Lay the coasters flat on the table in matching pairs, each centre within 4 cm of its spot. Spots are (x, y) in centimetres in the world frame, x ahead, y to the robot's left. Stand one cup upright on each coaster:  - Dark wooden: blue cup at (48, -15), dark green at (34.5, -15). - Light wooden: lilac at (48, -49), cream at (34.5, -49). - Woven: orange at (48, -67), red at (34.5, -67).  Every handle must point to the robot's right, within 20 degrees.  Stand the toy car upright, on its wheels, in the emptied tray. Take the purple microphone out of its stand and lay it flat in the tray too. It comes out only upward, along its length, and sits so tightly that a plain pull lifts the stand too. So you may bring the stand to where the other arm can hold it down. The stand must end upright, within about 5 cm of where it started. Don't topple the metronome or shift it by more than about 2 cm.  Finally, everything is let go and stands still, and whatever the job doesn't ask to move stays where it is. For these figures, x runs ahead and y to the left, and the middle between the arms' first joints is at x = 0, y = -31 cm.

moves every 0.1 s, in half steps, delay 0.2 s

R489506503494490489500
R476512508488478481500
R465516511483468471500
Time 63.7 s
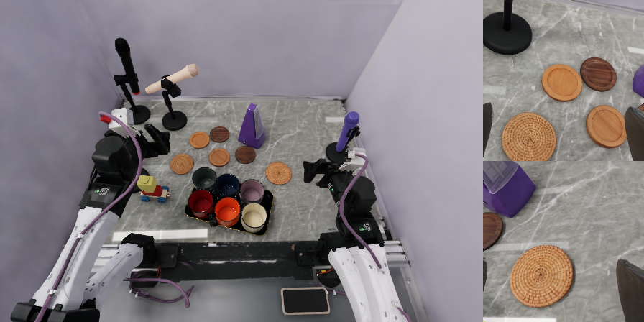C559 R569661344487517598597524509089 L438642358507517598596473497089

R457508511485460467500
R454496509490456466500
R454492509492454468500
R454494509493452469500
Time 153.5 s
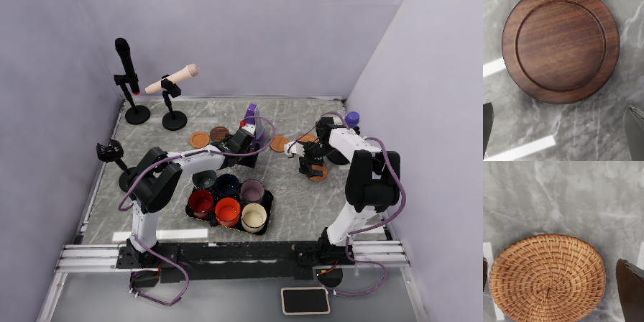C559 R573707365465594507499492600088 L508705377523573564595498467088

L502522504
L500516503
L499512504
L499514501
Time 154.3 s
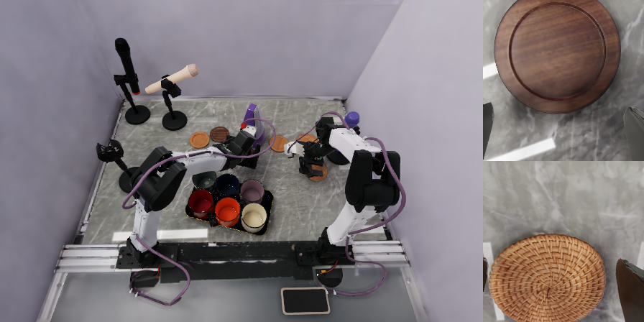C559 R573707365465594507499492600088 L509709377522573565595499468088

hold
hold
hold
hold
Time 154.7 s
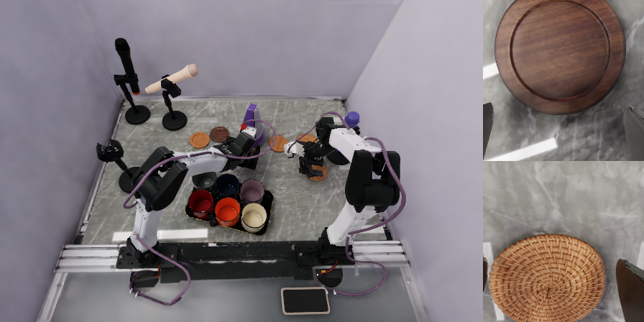C559 R573707365465594507499492600088 L509709377522572566595500469088

L501504501
L502512504
L503518511
L503520517
L502514516
L506504517
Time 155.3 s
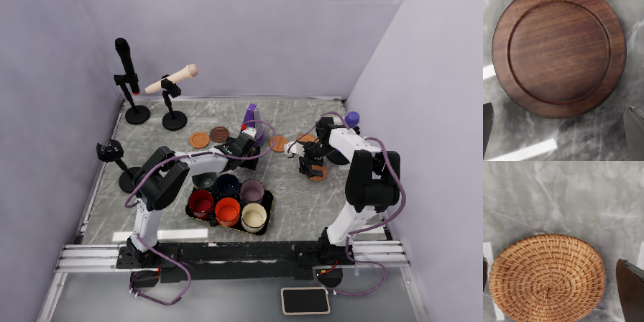C559 R573707365465594507499492600088 L509712378521573565595500469088

L510496518
L511498521
L511502521
L508502524
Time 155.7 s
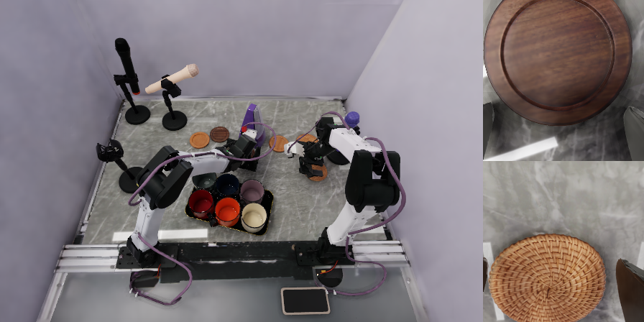C559 R573707365465594507499492600088 L510714378521573565595500469088

L506502525
L503504520
L500504514
L499504510
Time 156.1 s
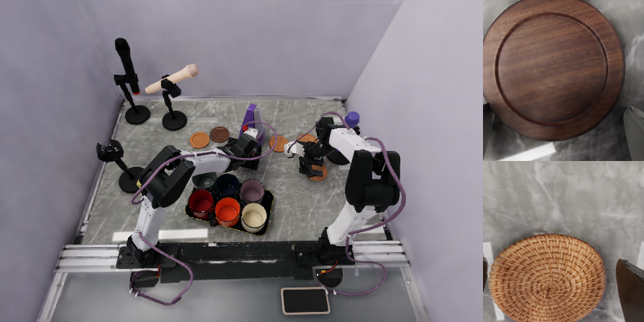C559 R573707365465594507499492600088 L511714381522571567595500469088

L497504509
L497504509
L497504506
L496504502
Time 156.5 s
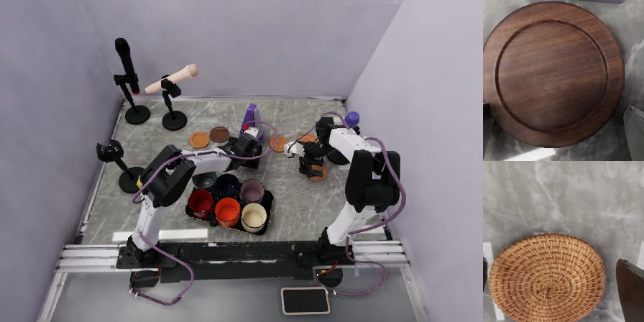C559 R573707365465594507499492600088 L511714382522571567595500469088

L497504497
L498504496
L498504493
L498504496
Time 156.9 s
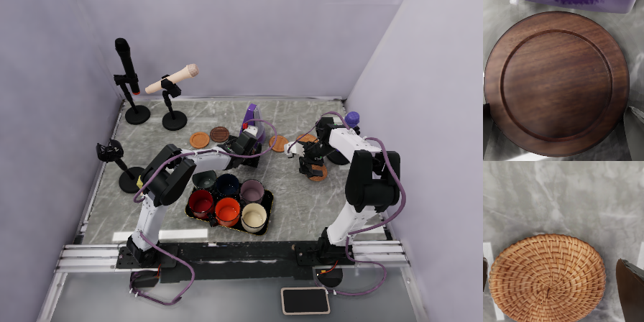C559 R573707365465594507499492600088 L511714383522571567595500469088

L498504496
L498504496
L498504496
L498502496
L498504496
L498504496
L498502496
L498502496
L498502496
L498504496
L498504496
L498502496
L498502496
L498502496
L499502499499502501481
L499502499499502501481
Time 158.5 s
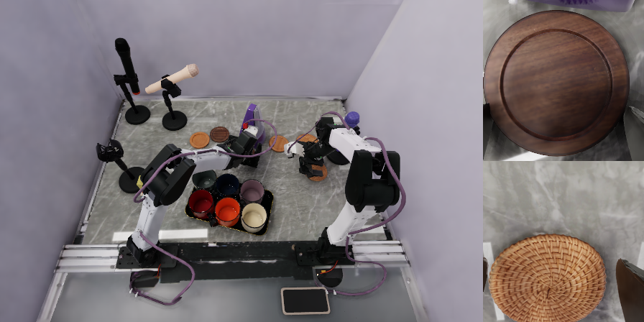C559 R573707365465594507499492600088 L511714383522572566595500468088

L499502499499502501485
L499502499499502501485
L499502499499500501485
hold
L497496492
L495492485500502500490
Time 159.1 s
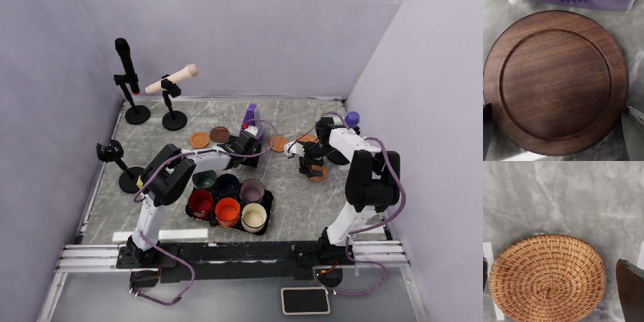C559 R573707365465594507499492600088 L511714382522572566595500468086

L494476480501502499490
L491460475503502497490
L491426480510502493490
L497392492516500485490
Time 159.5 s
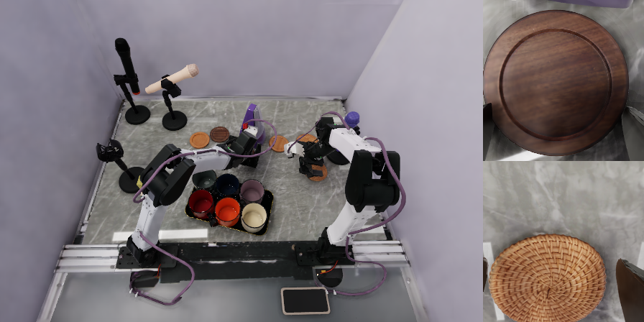C559 R573707365465594507499492600088 L510714381522573565595500468086

L502378504521502484490
L508368515522504482490
L499380516519508485490
L491396513515512490490
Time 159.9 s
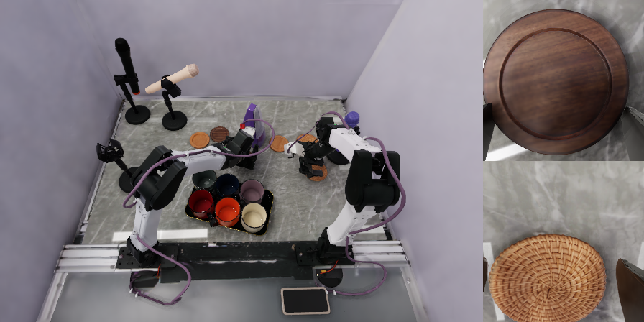C559 R573707365465594507499492600088 L507706377523574563594499466085

L469404512512524493490
L448406514511532494490
L431418512511542494490
L425434507511548494490
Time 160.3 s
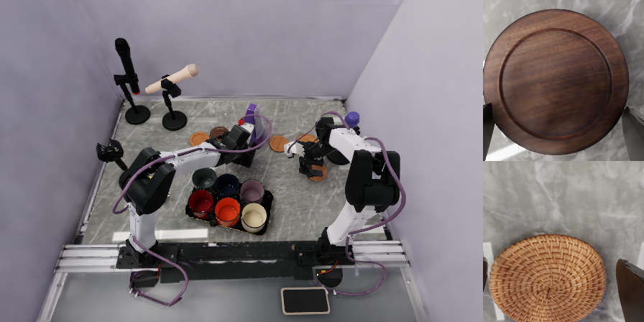C559 R573707365465594507499492600088 L502700375528576558591499458085

L428454509510556493490
L433464516511560491490
L437466532515560487490
L442466542518558484490
